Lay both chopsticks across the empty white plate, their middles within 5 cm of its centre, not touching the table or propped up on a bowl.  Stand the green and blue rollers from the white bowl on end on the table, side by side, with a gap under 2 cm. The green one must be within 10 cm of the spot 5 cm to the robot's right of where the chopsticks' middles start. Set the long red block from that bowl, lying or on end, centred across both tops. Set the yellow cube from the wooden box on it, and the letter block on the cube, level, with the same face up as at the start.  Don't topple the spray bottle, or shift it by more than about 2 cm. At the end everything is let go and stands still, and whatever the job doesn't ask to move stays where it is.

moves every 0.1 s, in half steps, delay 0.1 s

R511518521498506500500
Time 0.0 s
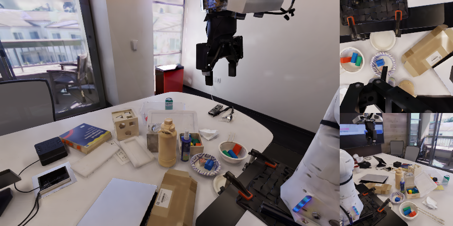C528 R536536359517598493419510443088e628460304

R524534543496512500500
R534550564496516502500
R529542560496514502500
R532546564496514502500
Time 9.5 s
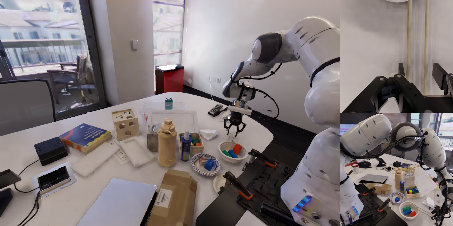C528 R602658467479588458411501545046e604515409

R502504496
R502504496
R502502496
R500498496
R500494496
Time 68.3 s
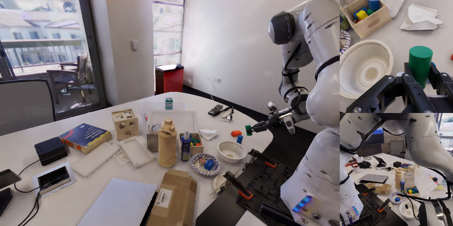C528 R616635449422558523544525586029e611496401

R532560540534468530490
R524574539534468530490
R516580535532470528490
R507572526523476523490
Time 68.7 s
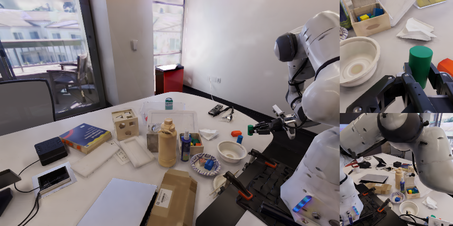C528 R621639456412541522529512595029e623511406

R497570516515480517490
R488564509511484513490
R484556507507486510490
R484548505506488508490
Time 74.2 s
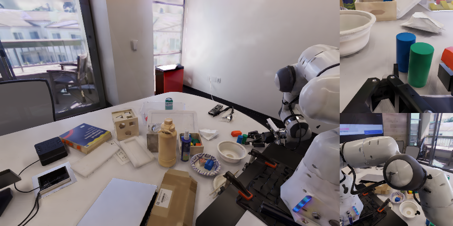C528 R618659459405527514514500599060e633540407

R498492500
R498492500
R498492500
R498492500
R498492500
R498492500
R512476497
R526460497
R538442498500496494500
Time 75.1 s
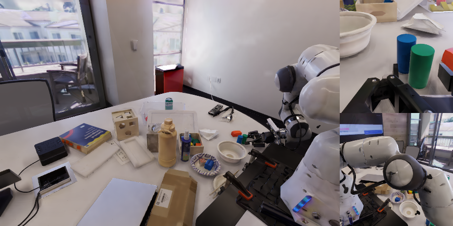C528 R618658459405526514514500599060e633539407

R544428502499492488500
R541418516499484478500
R532412526496476468500
R511430549494470462489
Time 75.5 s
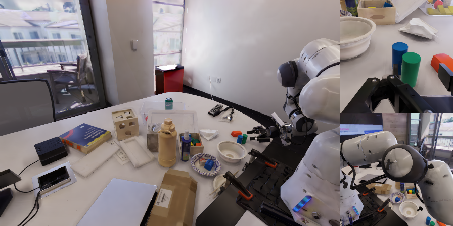C528 R625649461406531511511498599060e633533407

R494452568492470460489
R488480563492476464492
R486512565492478464500
R491532561492478464500
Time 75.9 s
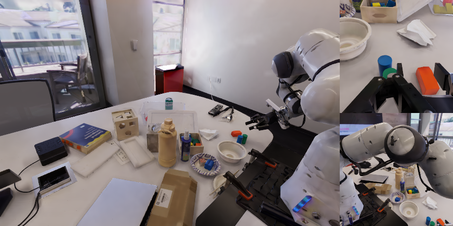C528 R623639470411545499497497600050e625525409

R497540556492480466500
R500552542492484470500
R502560530495486474500
R503564518495490478500
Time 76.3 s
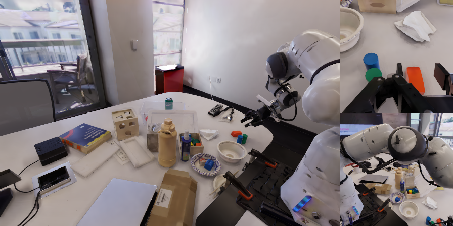C528 R619641477418556491488498599050e620526410

R505562512493492482500
R507554512493492484500
R507546512493494484500
R507542514495494484500
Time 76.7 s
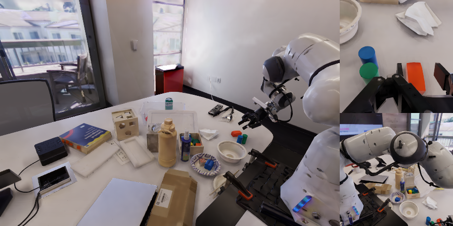C528 R618646478420559489485499599050e618529410

R507540514495494484500
R505540514495494484500
R509536512495494486500
R511532511495496486500
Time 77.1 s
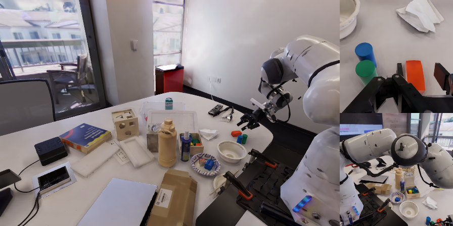C528 R617649478422561487483499599050e617531411

R513528509495498488500
R515524509495498488500e512518499
R515522509495498490500
R511520511495498490500
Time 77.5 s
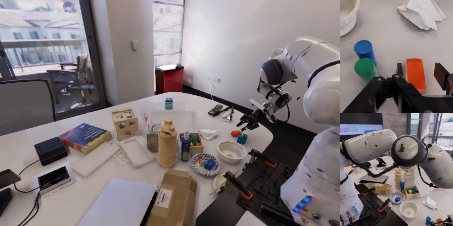C528 R617650478424563486482501598050e617532411

R507514514
R507510512
R504506506
R504502502
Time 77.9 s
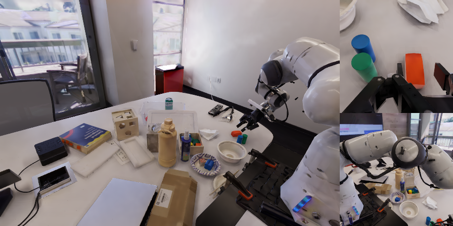C528 R618652479426565484482503598050e618533411

hold
hold
R496498500
R496498498
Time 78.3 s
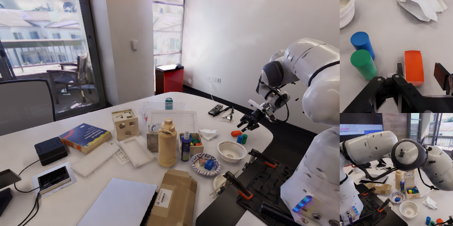C528 R619652480426565485482502598050e619534411

R496498498
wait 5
R490512495504500502500
R482524493506500504500
R477530491508500506500
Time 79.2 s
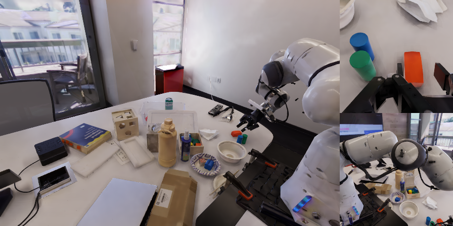C528 R618653480425565485482502598050e619534411

R477534491510500505500
R482532493512502505500
R484526497512502503500
R488520499512502503500
